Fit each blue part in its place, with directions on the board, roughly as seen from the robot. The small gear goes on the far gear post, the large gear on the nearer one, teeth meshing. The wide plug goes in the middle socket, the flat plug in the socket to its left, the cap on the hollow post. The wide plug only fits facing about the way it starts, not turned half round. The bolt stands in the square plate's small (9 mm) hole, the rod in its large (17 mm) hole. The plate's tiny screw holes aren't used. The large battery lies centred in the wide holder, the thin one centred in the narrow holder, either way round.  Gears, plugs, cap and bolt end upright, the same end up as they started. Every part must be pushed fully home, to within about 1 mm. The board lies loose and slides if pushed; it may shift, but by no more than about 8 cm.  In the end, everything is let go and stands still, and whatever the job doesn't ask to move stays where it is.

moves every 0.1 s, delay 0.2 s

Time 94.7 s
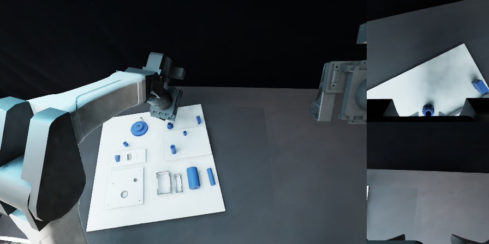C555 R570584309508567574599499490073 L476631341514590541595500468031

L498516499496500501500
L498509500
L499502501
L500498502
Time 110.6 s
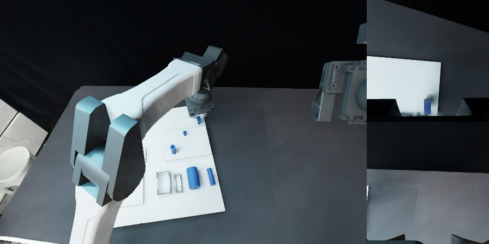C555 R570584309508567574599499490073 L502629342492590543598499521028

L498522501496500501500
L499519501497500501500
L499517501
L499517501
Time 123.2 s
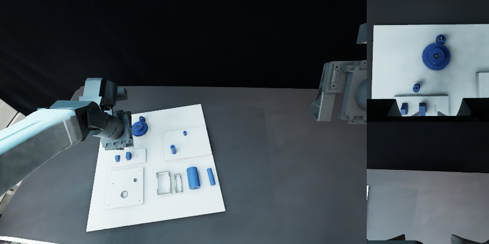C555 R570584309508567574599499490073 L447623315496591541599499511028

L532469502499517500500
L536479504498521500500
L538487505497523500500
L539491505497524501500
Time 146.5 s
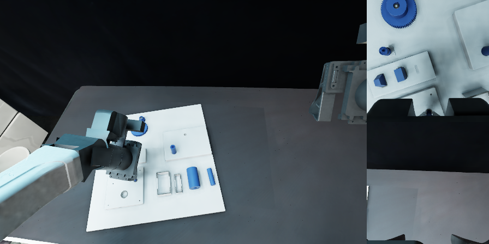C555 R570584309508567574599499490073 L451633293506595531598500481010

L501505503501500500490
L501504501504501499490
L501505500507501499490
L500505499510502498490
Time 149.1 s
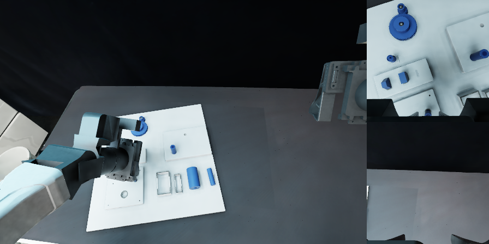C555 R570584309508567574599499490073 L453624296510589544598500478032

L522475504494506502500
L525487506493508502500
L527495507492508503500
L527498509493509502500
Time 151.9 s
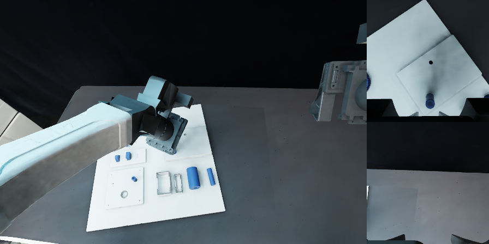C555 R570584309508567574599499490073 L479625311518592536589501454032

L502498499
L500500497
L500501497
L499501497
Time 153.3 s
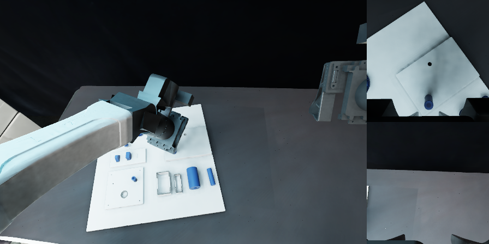C555 R570584309508567574599499490073 L479625311518592535589500454032

L505512508
L505508508503500499500
L504508507503500499500
L504509507
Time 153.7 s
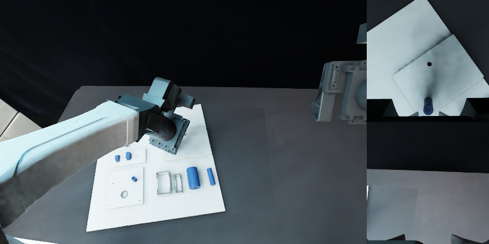C555 R570584309508567574599499490073 L480628312518592534589500454032

L503511507
L503512507
L502510506
L501507504
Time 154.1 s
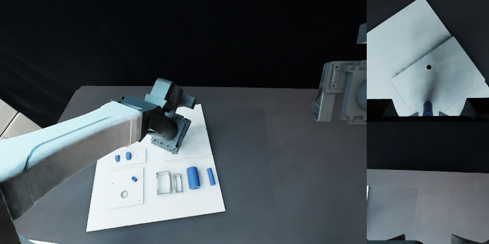C555 R570584309508567574599499490073 L481630313518592534589500454032

L501505503
L500505502
L500505502
L500505502
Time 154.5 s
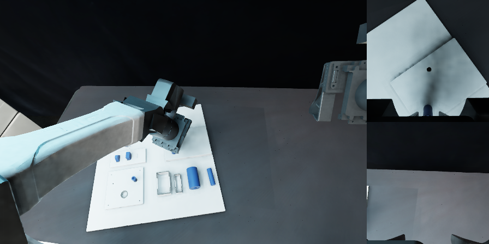C555 R570584309508567574599499490073 L481630314518592534589500454032

L500505501
L499505499
L499503499
L499502500
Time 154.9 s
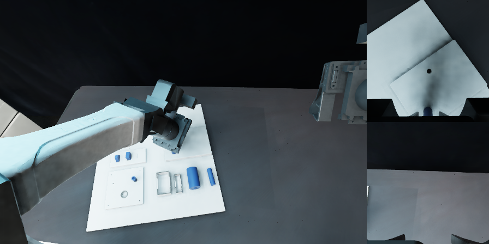C555 R570584309508567574599499490073 L481631314519591536589500454032

hold
hold
hold
hold
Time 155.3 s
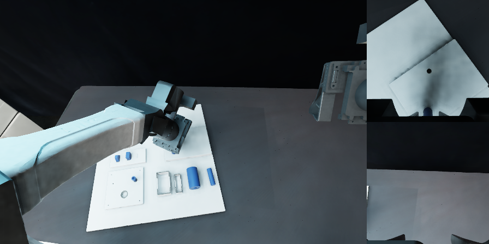C555 R570584309508567574599499490073 L481632314519591536589500454032

L499500500500499500468
L499500500500499500468
L499500500500500500482
L500500499499500500487
L500500499499500500487
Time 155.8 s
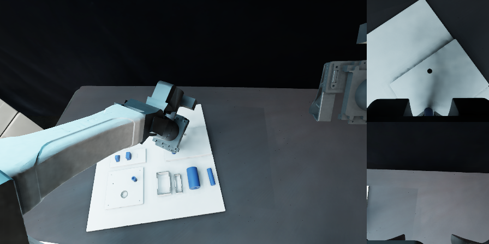C555 R570584309508567574599499490073 L481632314519591536589500454014

L500500499499500500487
L501495500501500499490
L502491501502500498490
L503485502504500498490
L503480503505500497490
L503471502505500497490
L502463502505500497490
L498452500505500497490
L495444499505500497490
L487444492504497498490
L480448485502495498490
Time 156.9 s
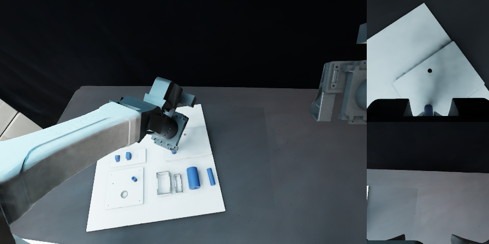C555 R570584309508567574599499490073 L481625314519591538589500454013

L472460478500492499490
L466469475499489500490
L463479473499488500490
L461489469498488501490
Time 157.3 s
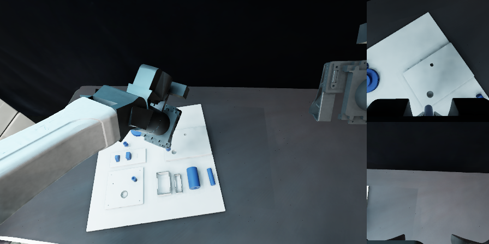C555 R570584309508567574599499490073 L476614310519589541591499459013

L460495466497487502490
L461495468497487502490
L461493469498486502490
L460492470499486503490
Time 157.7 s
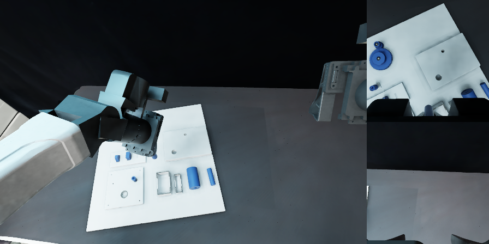C555 R570584309508567574599499490073 L467613301516590540595497469013

L460497469499486503490
L460502468498486503490
L462512470498489503490
L467517474499493503490
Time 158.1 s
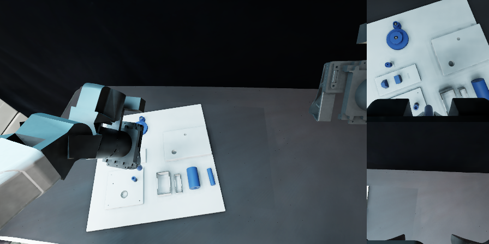C555 R570584309508567574599499490073 L456613293510591541598497482013

L476513481500497503490
L483510489502500502490
L487507496504501502490
L487508497505501501490
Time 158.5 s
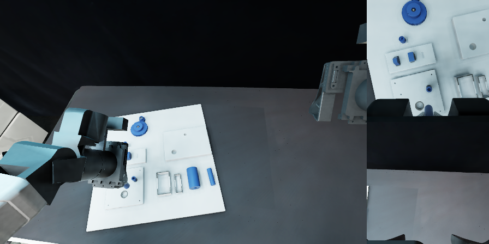C555 R570584309508567574599499490073 L449619285506593536599498490013

L489506499505502501490
L491503502506502501490
L495501505506502500490
L496501505506502500490
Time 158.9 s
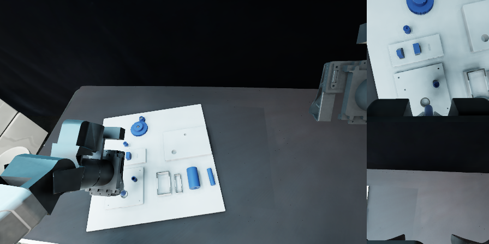C555 R570584309508567574599499490073 L445624282504593535600500490013

L496502504506502500490
L497500504505502500490
L497499505505502499490
L497499506505501499490
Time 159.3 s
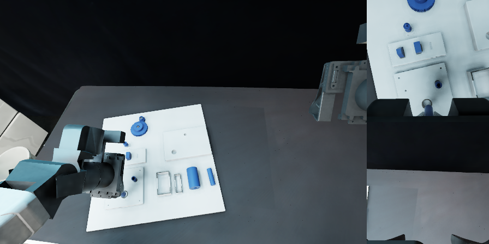C555 R570584309508567574599499490073 L445627282504593536599500490013

L498499505505501499490
L499498503504502499490
L500496504504502499490
L500495504504502499490
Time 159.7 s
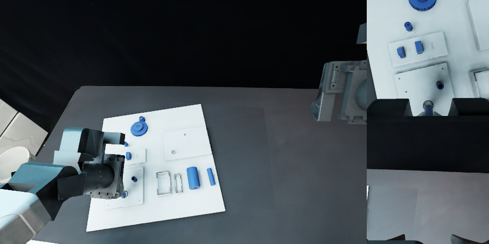C555 R570584309508567574599499490073 L444628282503593537600500490013

L499495504504502499490
L499495504504502499490
L499495503504502500490
L500497502
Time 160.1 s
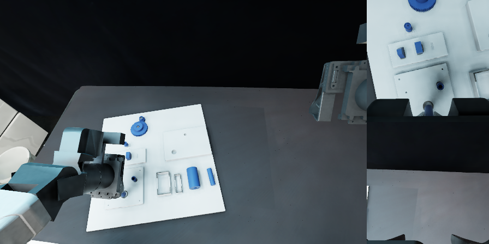C555 R570584309508567574599499490073 L444627283504592538599500490013

hold
hold
hold
hold
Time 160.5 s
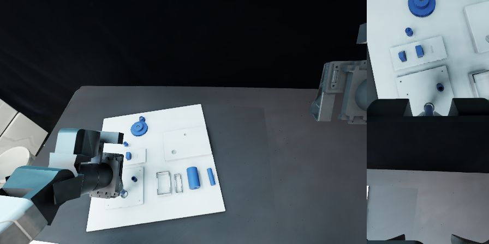C555 R570584309508567574599499490073 L444626283504591541599500488013

hold
L501502499498498499490
L501504498497497499490
L501506497496497499490
L501508496495498500490
L501510496494498500490
L501510496493498500490
L500510496493497500490
L500509496494497500490
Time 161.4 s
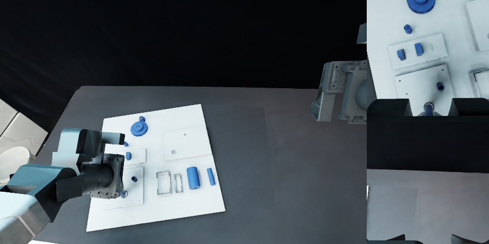C555 R570584309508567574599499490073 L444628283504593537599500488013

L500508496494497500490
L500508496494498500490
L500508496495498500490
L500508496494498500490
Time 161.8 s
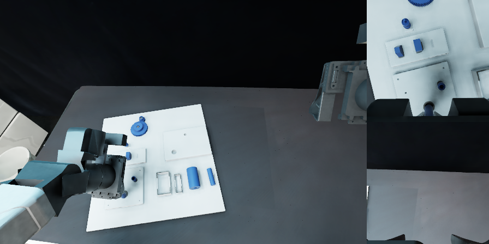C555 R570584309508567574599499490073 L444629282504594534599500488013

L501508499496498500490
L501508502497498500490
L502507505498498500490
L502507507499498499490
L501506506502498499490
L501506504505499499490
L501508501506500499490
L500507496506500499490
L499501497505500499490
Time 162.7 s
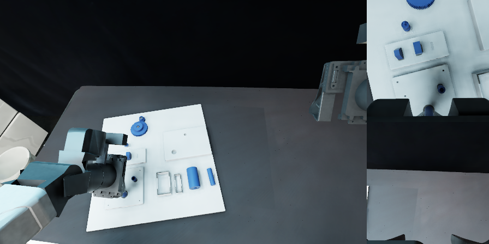C555 R570584309508567574599499490073 L444632283504593537599500488013

L500501498
L500501499
L500501498
L500501498
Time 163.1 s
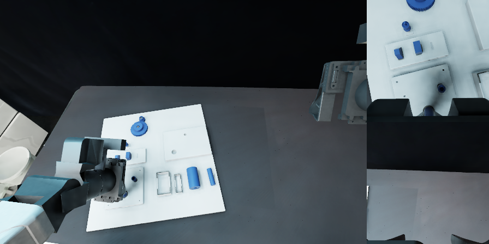C555 R570584309508567574599499490073 L444632283505591542599500488013

L500501498
L500501498
L500501499
L500501499
L500501499
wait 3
L500496499499500500536
L500491499500500500536
L500481499500500500532
L500472500500500501510
L503460504
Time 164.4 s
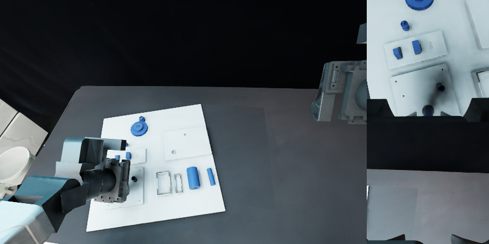C555 R570584309508567574599499490073 L444632282506591540599499488052

L506454506
L512456504
L517460500499498501500
L522470499496494502500
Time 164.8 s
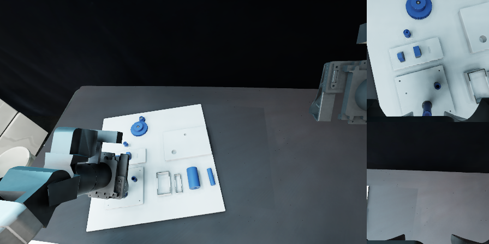C555 R570584309508567574599499490073 L446621284507590542599498486049

L523477500493490502500
L524487501492488503500
L524491502493487504500
L524492504494487504500
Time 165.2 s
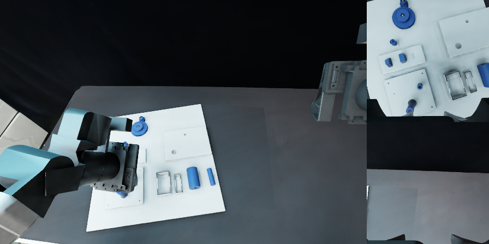C555 R570584309508567574599499490073 L456614284510593537599495486049

L524492506495487504500
L524491508496487504500
L524491508497487504500
L525492509497488504500
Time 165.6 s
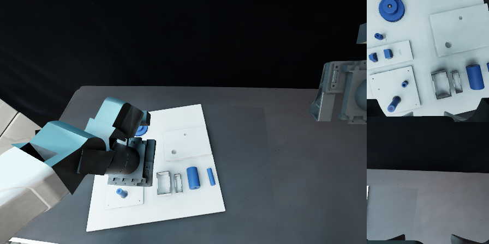C555 R570584309508567574599499490073 L466614284506596528600496493049

L525492509497488503500
L526493509497489503500
L526493508497489504500
L527495507497489504500
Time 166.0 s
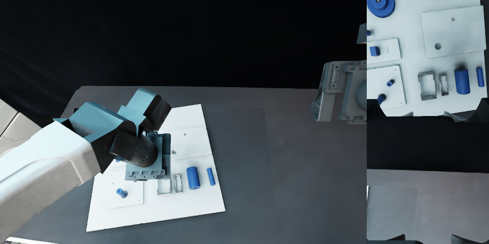C555 R570584309508567574599499490073 L475614286504597523600496501049

L526497507497489504500
L525502507498491504500
L526507507499492503500
L525513507500494503500
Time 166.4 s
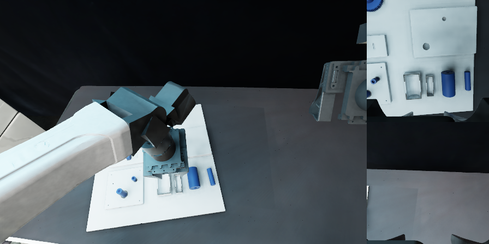C555 R570584309508567574599499490073 L484615287501599517600497508049

L523516508502495502500
L522515511504496501500
L520510514506497500500
L517510514506498500500
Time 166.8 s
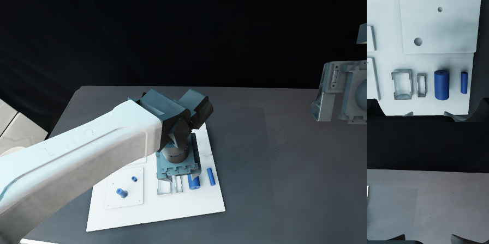C555 R570584309508567574599499490073 L489621286498599512599501512049

L514510513506498500500
L512510513506498501500
L510511511505498501500
L508512509504499502500
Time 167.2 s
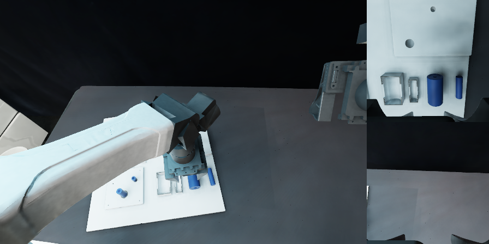C555 R570584309508567574599499490073 L493623287499599513599499512049

L507512508504499502500
L506513507504499502500
L505512506504499503500
L505509506504499503500
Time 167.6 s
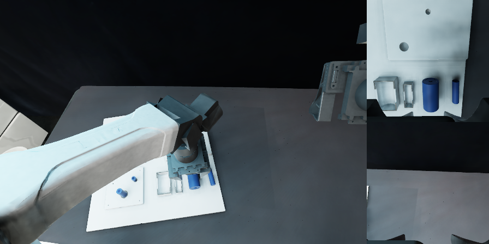C555 R570584309508567574599499490073 L494626288500599514599498512049

L504507506504499503500
L503505506504499503500
L502505506503498503500
L501505505503498503500
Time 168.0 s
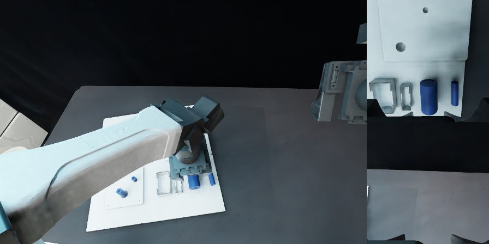C555 R570584309508567574599499490073 L495627288501599514599498512049

L501505505503499503500
L501503505503499502500
L501501505503499502500
L501500504
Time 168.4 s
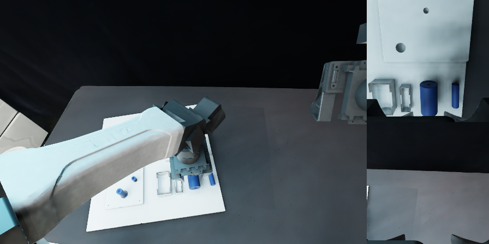C555 R570584309508567574599499490073 L495628289499599515599499513049

L501499503
L502498502
L502498502
L502498501
